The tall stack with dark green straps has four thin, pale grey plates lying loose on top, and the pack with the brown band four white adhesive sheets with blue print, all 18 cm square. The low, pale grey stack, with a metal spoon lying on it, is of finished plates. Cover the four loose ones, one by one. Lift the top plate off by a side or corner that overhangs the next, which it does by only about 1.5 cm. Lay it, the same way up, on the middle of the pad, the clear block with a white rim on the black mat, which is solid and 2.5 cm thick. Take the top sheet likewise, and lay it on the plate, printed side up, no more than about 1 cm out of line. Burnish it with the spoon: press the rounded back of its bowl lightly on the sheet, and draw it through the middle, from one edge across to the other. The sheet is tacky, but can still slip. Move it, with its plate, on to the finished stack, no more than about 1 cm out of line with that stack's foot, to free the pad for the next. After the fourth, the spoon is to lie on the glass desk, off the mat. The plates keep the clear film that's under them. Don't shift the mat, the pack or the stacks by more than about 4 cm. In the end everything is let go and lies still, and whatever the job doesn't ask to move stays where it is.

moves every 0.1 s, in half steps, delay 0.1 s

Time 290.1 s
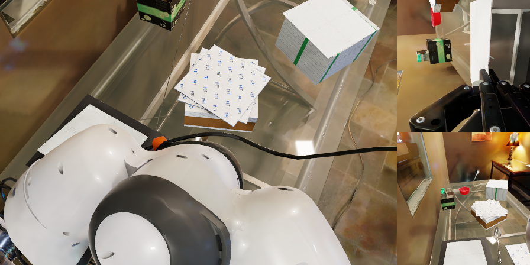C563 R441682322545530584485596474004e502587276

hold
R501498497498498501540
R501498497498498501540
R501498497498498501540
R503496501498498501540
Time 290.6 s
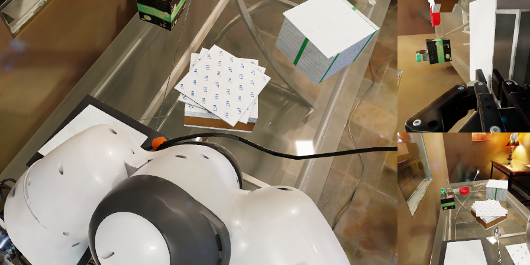C563 R441682321545530584485595474019e502587276

R503496503500500500540
R505496502499500498540
R505496502499498498540
R503496501499498498536
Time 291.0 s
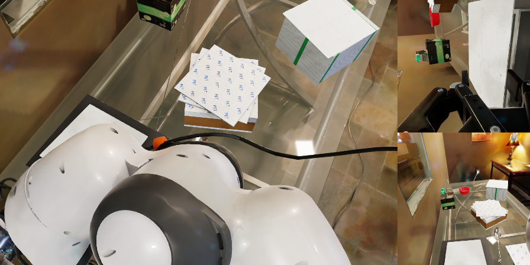C563 R441682321545530584485595474058e502587276

R502496499499498498527
R498496501500498500519
R498494501500498500510
R499494503
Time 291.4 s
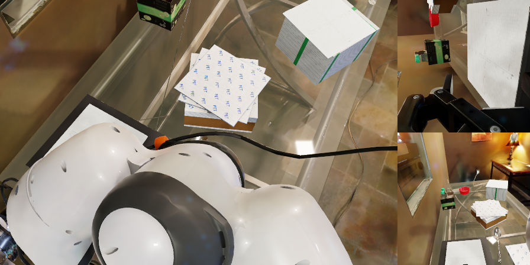C563 R442682321545531584485595473085e503587276

R499494503
R500494504
R499496503
hold
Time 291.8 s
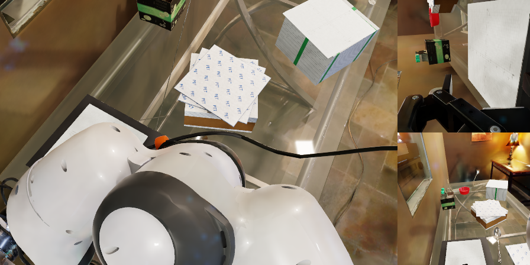C563 R442682321544531584485595473086e503587276

hold
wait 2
R495496491
R489490483
R490478472
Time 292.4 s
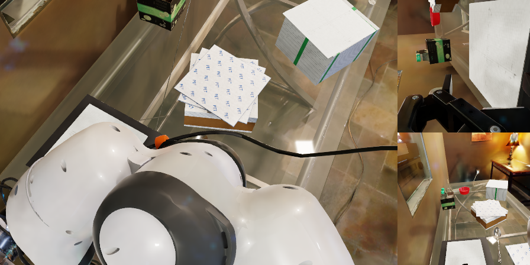C563 R441681321544531584485595473086e503586276

R493468464
R517460472
R544458481501506497500
R589458503503508497468
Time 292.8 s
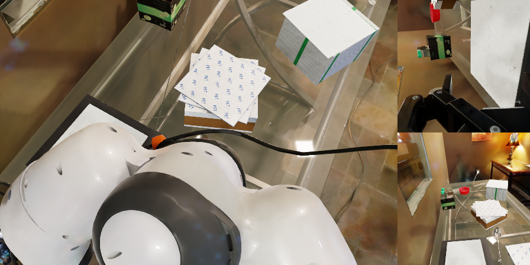C563 R440677317542531585485595473086e505583276

R624460522503510497468
R654462537504512499460
R669464542503514501460
R671464541503514503463
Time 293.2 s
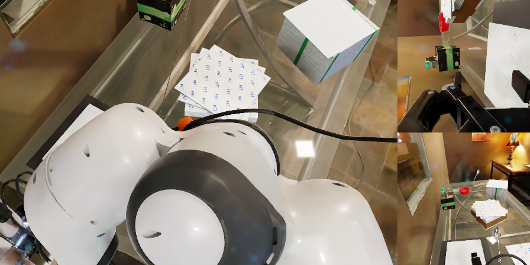C563 R456672322546528584488596475060e513576279

R668464538503512503473
R664466533504512505482
R662468529504510505491
R661480526504510505500
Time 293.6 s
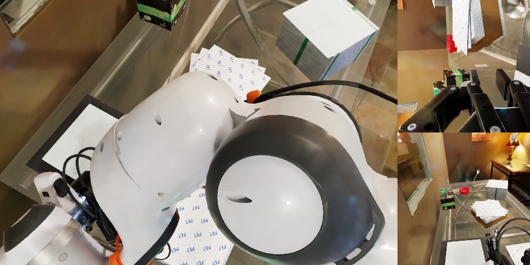C563 R481669331552526581489596476028e529566281

R658490524506510504500
R647506522507508506500
R636518522508504505500e551462477
R616528525508502505500e539476484
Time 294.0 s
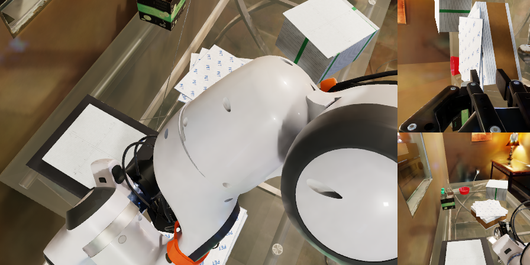C563 R507669335557526578489597477028e542558278

R597532526507502508500
R569526530507502508500
R550520532507500508500
R526512531507500508500
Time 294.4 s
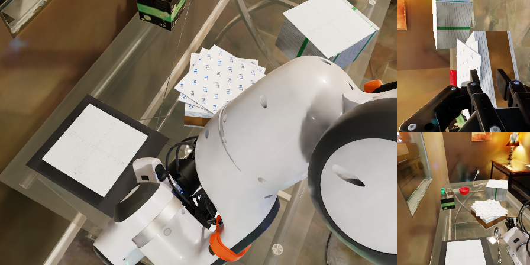C563 R524674338558524578490597477028e548557277

R512506527505500509500
R499502520506500511500
R493498515506500511500
R490496514505500509500
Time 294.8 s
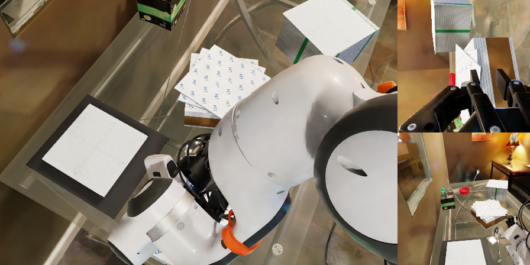C563 R528676340558524578489597477028e550557278

R490496512505500509500
R492496512505500509500
R492498512505500509500
R493498511505502507500
